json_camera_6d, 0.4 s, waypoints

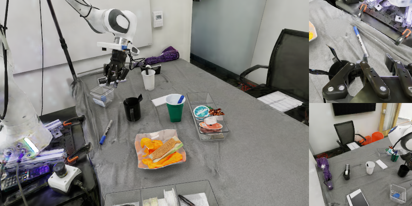R -206 -89 886, -26 97 0, -87 -23 43, 39. Camera 606, -6 -83 -56
{"arm": {"position": [-0.206, -0.089, 0.886], "rotation": [-0.417, -0.116, -0.902, -0.871, -0.231, 0.433], "gripper": 0.039}}

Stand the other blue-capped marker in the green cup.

{"arm": {"position": [-0.226, 0.068, 0.928], "rotation": [0.064, -0.112, -0.992, -0.989, 0.122, -0.078], "gripper": 0.039}}
